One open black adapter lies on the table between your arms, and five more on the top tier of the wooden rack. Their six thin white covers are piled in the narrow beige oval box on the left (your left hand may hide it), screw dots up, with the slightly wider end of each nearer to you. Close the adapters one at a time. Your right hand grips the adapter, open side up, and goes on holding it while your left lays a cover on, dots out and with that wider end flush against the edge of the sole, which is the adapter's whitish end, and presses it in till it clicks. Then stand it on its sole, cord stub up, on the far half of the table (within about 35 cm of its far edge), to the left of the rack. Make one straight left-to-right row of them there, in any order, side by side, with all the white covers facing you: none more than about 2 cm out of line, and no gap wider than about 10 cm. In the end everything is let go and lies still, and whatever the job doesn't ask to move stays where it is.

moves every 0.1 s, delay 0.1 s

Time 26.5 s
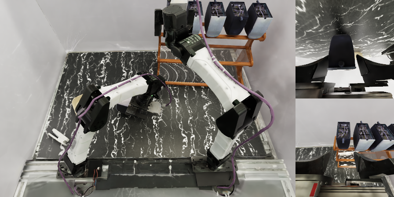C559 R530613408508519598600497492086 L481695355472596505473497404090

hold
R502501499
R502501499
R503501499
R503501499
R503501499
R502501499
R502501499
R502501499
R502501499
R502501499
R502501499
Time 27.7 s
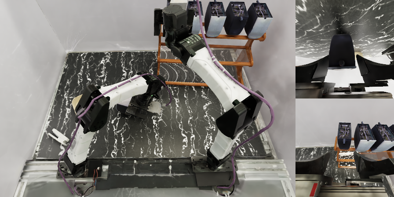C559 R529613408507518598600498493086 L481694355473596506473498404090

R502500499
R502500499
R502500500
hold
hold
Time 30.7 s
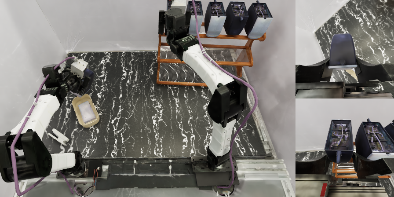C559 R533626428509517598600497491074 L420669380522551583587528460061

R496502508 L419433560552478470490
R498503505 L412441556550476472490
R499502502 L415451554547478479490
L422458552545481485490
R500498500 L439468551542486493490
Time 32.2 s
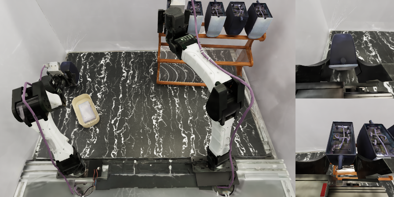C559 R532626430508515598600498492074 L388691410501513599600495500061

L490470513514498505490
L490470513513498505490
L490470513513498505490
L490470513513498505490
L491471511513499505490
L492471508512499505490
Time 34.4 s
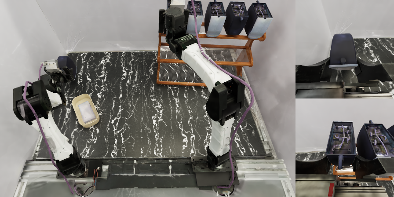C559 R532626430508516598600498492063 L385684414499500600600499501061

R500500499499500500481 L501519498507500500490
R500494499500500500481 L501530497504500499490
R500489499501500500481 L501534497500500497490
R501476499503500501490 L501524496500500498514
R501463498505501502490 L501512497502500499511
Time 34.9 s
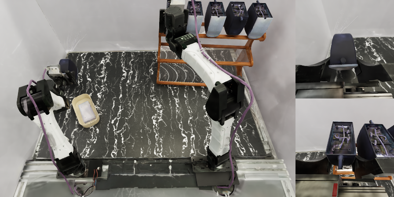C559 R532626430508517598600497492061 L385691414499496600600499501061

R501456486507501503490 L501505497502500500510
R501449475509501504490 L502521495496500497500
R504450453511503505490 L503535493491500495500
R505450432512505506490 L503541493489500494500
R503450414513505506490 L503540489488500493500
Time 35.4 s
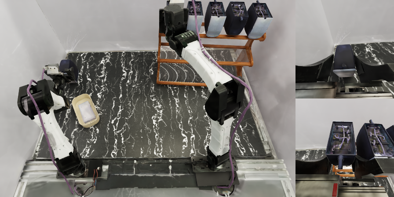C559 R532626426509521597600494492061 L385682415500482598600505501072

R501452409513504507490 L504539484488501493500
R495457415514500509490 L505536471488501493500
R494461422514498510490 L506533459487502493500
R484469434517489513490 L505517447487500493513
R473474444519481517490 L504494443490499494513
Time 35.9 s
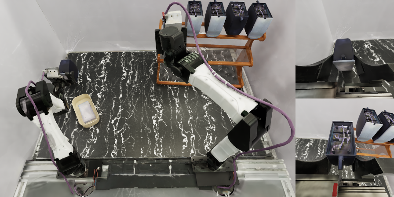C559 R527625394503522598599489499061 L385686409500488599600503501073

R457488454520468519490 L509492442485497492510
R442495460521458519490 L514506442477495489500
R435500462521452519490 L520543444463489482500
R433500461522450518490 L521579443450482476500
R434494459523450519490 L523601443443478475500
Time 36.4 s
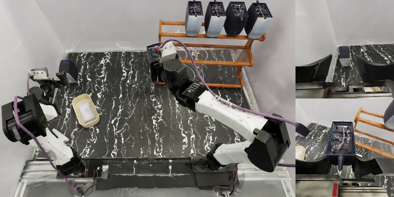C559 R514647377466524591593494536061 L387662391495483598600505506084

R436486458525450521490 L528611441439477476500
R437484461525451522490 L532611434437476478500
R438489464525452522490 L534606427436475479500
R444502469521457519490 L538601420436474480500
R451510473518461516490 L540596415436473480500
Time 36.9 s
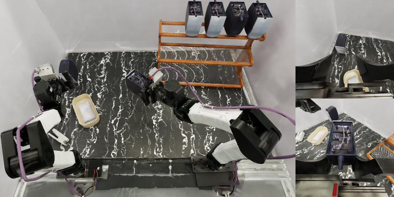C559 R494671363422522559560501580061 L397667382478514596597494523084

R462508482516470515490 L543583419439474480500
R470504489515477514490 L546568423443475481500
R481495493515485514490 L543562431448478485486
R487490497514490513490 L539560437452482489486
R491478500514494513490 L524569441457485494489
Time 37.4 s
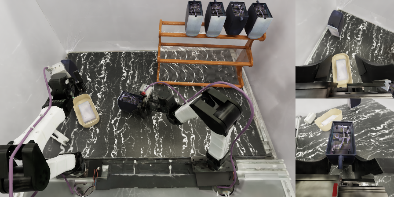C559 R485697356409527532535508593061 L414671374472548583591486539076

R492472502514496513490 L506580444461488498500
R493469502513497512490 L493589446465490501500
R494469502512497512490 L491587450469493503500
R494468502512497511490 L491582451471495503500
R495468501512497511490 L492573455473496504500
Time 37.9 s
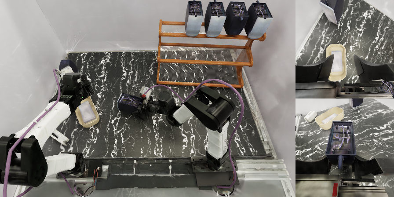C559 R484699356408524531533507594061 L420681369470561573587487547071

R495468501512497511490 L492560458476496503500
R495468501511497511490 L492552459477497504500
R494468502511498511490 L492550458476497504500
R494469504511498510490 L492550457476497504500
R494470505510499510490 L492551456475497504500
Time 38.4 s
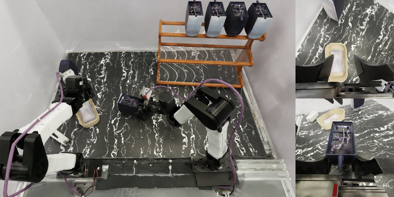C559 R484698355407522529531506595061 L419685369469562572587487548071

R495473505509500508490 L492551456475497504500
R496477505507500507490 L493548458476497503500
R497482504506501505490 L495537464480498502500
R498486503504501504490 L497523472485499502500
R499490502503501503490 L498513479489500501500
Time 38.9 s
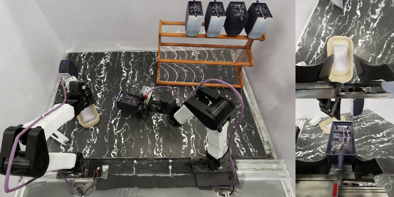C559 R483693356406515529530502595061 L418695363466570563586496551071

R500493502 L499509484491500501500
R500496501 L500507487493500500500
L500504491495500500500
L501502495
R501502501
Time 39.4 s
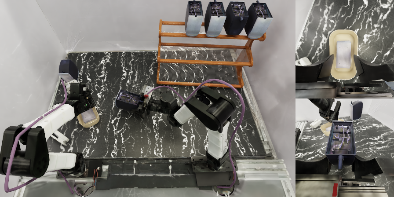C559 R482691356405512530530500595060 L417698358465575556585501552071

R501503501 L501498501
R501502501 L501497503
L501497503
L501497503
L501497503
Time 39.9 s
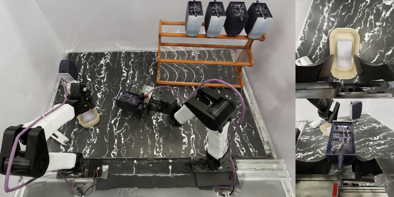C559 R483691357405512530531500595060 L417698357465576555585502552071

L500497503
L500497503
L500497503
L500497503
L500497503
R499505500 L501498504502503500500
R499508500500500500490 L502498504502506500500
R499515500 L502501504503506500500
R499520500 L502504502502506500500
R500525500 L501508499501505500500
R501525499498500498490 L500511496500504500500
R501521499 L500513495499504500500
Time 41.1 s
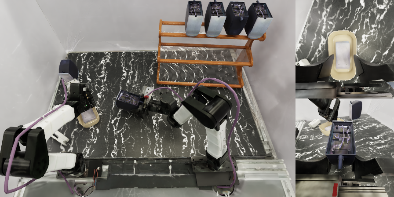C559 R483694357405511531531499595060 L418697359466573559587500550071

R500517500 L501514495498504499500
R500517500 L501515495498503499500
R500521499 L501516495497503499500
R500519499498500499490 L500517494497503500500
R500516499 L500517493496503500500
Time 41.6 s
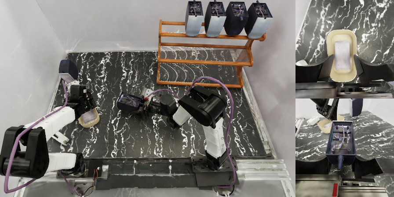C559 R483697357406512531531500595060 L418699359467572561588499548071

R500513500 L500516493496502500500
R500512500 L500514493496502500500
R500512500 L500513494496502500500
R500512499 L499513493496502500500
R500511499 L499513493496502500500
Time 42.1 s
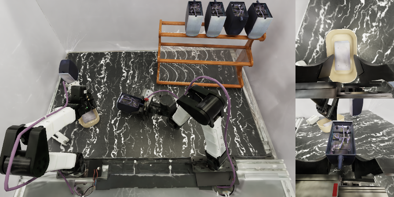C559 R483698357406512531531500595060 L418700359467572561588499548071

R500511499 L499513493496502500500
R500510499 L500511494496502500500
R500506499 L500506496497502500500
R500505499
R501505499
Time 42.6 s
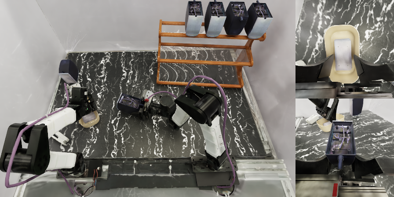C559 R483700357406512531531500595060 L418703358468575559588501547071

R501505499
R501505499
R501505499
R501505499
R501504499
R501504499
R501505499
R501504499
R501504499
R500504499
R500504499
R500504499
R501504499
R501504499
R500504499
R500504499
R501504499 L500500500500499500470
R500504499 L500500500500500500470
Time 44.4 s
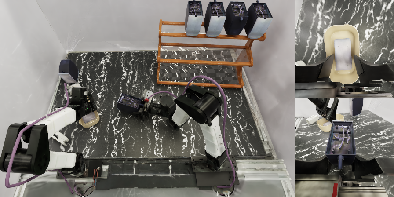C559 R483700357406511531531500595060 L418703357469575559589501546067

R500504499 L500499500500500500478
R500504500 L500499500501500500482
R501503499 L500493500501500500482
R501503500 L500486500501500500482
R500503499 L501472500500501500490
R500503499 L503459500499503500490
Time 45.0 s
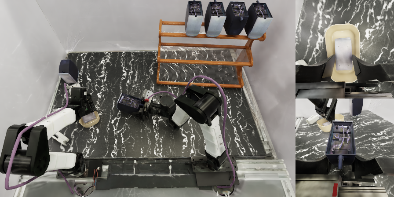C559 R483700357406511531531500595060 L418703356469575558589501546059

R501504499 L512452504499515500490
R501504499 L520454504498527501490
R500503499 L532465500496543502490
R500503499 L541473498495554502490
R501503500 L545474499496558502490
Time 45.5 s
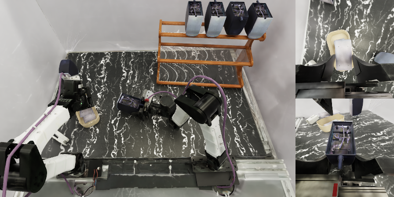C559 R483700357406511531531500595060 L423688357482575563597502526059

R500503499 L546472500499558501490
R500503499 L544469501501557501490
R500503499 L543468500502556500490
R500503500 L542470501502555500490
R501503500 L542474502502555500490
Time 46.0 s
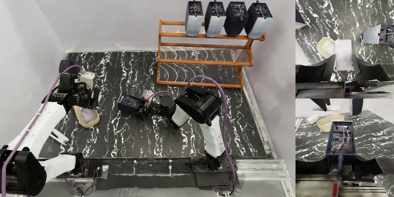C559 R483700357406511531531500595060 L436678356520577560593503464059

R501503500 L542484501501555500490
R501503499 L542490498501555500490
R501503499 L542493496500555500490
R501503499 L542493494500556499490
R501503499 L544492494499555498490
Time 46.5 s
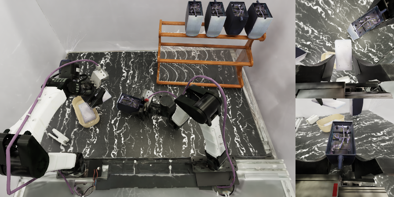C559 R483700357406511531531500595060 L446674358547579539559505419059

R501503499 L543493493498553497490
R501503499 L544493495499548497490
R501503499 L546494497499543496490
R501503499 L550498493499536495490
R501503499 L553501490498532495490
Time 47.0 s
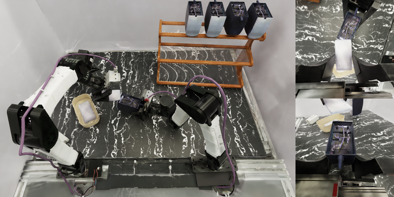C559 R483700357406511531531500595060 L458673360558581508508505400059

R501503499 L555504485497527495490
R501503499 L555504485496524495490
R501503499 L549504487496520495490
R501503499 L543503489496517495490
R501502499 L531501491496512495490
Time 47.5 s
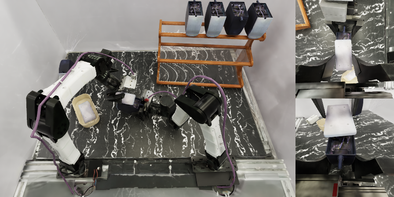C559 R483700357406511531531500595060 L475676358557581490478504403059

R501502499 L522498492497508495490
R501502499 L515497493497505495490
R501502499 L512496493497504495490
R501502499 L512496493496504495490
R501502499 L512496493496504495490
R501502499 L512496493496504495490
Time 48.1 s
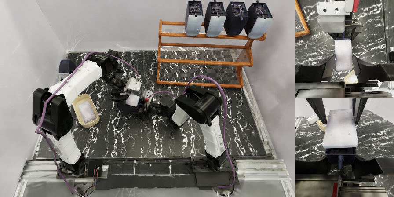C559 R483700357406511531531500595060 L479677357557581486472504404059

R501502499 L510497494497503496490
R501502500 L507498495497502497490
R501502500 L503499497
R501502500
R501502499
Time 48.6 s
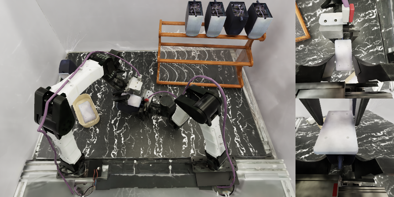C559 R483700357406511531531500595060 L482676356559579482469502405059

R501502499
R501502500
R501502500
R501502500
L500503504
L501506506499499501490
L500509506
L500511505498499502490
L499511503498499502490
